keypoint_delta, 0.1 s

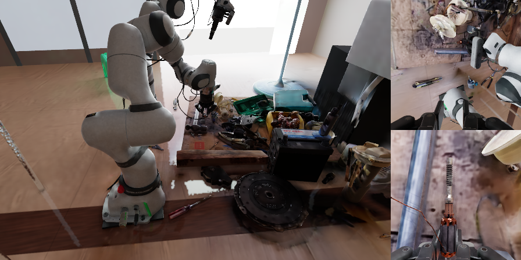R 61 623 1085, -2 99 16, 100 2 4, 23. L 100 216 1370, -31 80 -51, 7 -52 -85, 28. Camera 642, 0 56 83, 100 0 0

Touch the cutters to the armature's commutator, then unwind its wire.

R502498508526501502481500500 L499500498502497496501502503
